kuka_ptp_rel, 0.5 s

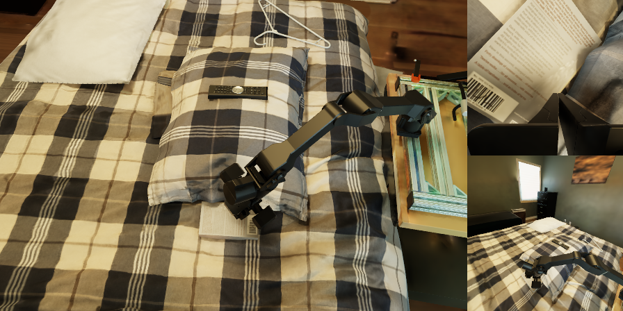R joints 39 155 125 -45 19 -15, 468 307 103, 39 -11 -91, 71 -60 37, 0. Camera 381 857 1084, 11 -59 -80, -98 -18 0

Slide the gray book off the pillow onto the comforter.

PTP_REL {A1 -0.76, A2 0.31, A3 0.11, A4 -0.41, A5 0.26, A6 -3.64}
